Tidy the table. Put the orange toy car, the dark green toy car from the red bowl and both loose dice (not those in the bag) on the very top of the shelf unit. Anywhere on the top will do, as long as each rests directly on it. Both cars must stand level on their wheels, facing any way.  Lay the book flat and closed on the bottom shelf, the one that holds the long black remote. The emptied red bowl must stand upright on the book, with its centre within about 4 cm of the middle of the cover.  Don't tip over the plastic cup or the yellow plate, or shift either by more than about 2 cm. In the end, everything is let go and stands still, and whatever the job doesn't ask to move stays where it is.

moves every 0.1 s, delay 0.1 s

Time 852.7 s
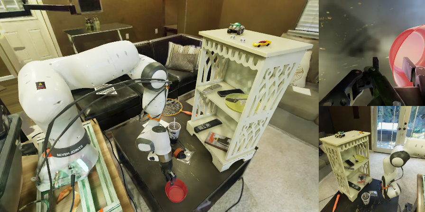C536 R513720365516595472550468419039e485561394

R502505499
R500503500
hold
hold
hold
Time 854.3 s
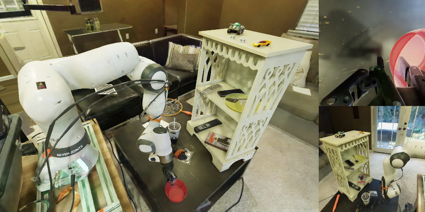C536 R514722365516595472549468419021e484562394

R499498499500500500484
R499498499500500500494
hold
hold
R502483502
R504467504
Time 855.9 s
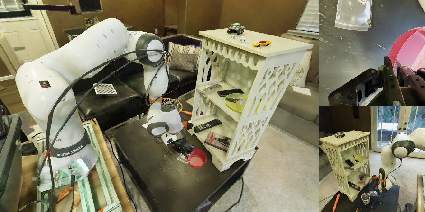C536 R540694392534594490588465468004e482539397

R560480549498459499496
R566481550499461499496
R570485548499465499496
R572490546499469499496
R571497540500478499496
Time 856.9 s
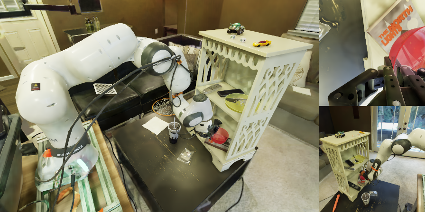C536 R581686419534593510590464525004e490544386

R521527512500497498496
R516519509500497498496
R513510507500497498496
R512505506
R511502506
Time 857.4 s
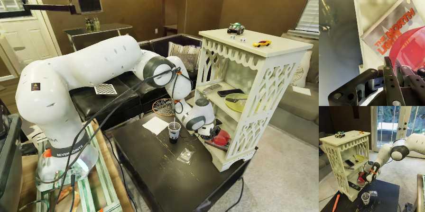C536 R584693421535593511589464526004e491554386

R509502506
R507502505
R505502503
R503502501
hold
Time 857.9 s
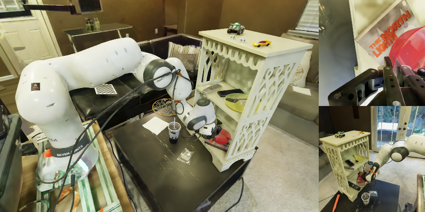C536 R587694423536593511588463528004e491556386

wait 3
R499499500
R498499500
R499499500
R499499500
R498499500
R498499500
R499499500500501501540
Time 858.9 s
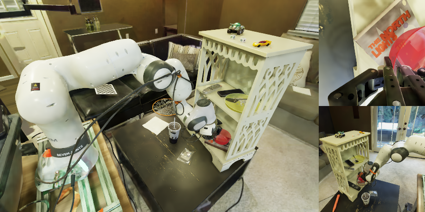C536 R587694422536593512588462529004e491557385

R498498500500501501540
R499498500500500500540
R499498501500500500540
R495489500500500500540
R492480498500500500540
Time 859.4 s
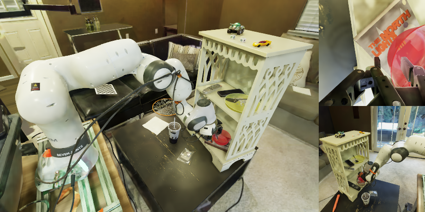C536 R587694422536593512588462528039e491556385

R473475491500500500540
R455472483500500500532
R435478475500500500522
R421483470500500500513
R422487471
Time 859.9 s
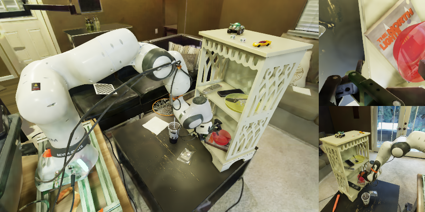C536 R579688419536593511589462527083e490546386

R430488475
R445487481
R457486486
R473487492
R484488497
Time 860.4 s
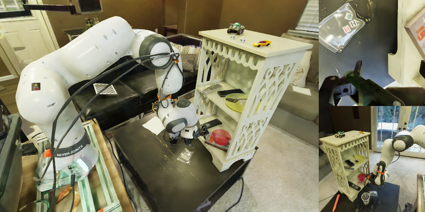C536 R558688410535593510589464528085e489536386

R492490501
R495491503
R497493503
R497494503
R497495502
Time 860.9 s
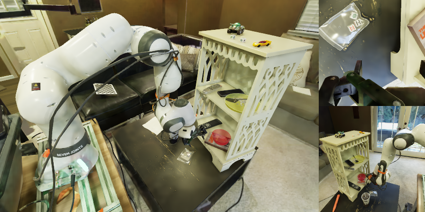C536 R556686409535593510589464528085e488534386

R498497501
hold
hold
hold
hold
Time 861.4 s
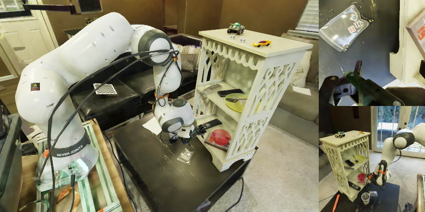C536 R555685410536593511588462527085e489533385

hold
hold
hold
hold
hold
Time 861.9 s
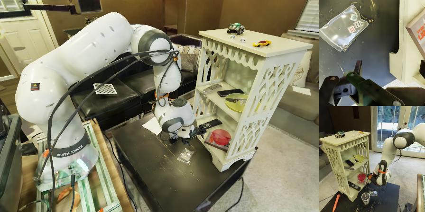C536 R555685410536593511588462527085e489533385

hold
hold
hold
hold
hold
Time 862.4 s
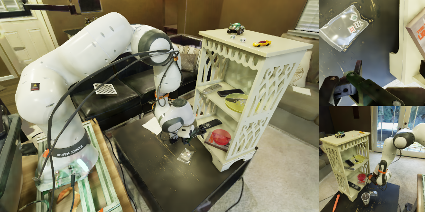C536 R555685410536593511588462527085e489533385

hold
hold
hold
hold
hold
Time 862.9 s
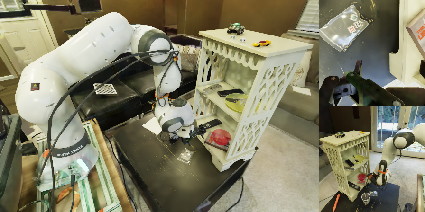C536 R555685410536593511588462527085e489533385

done
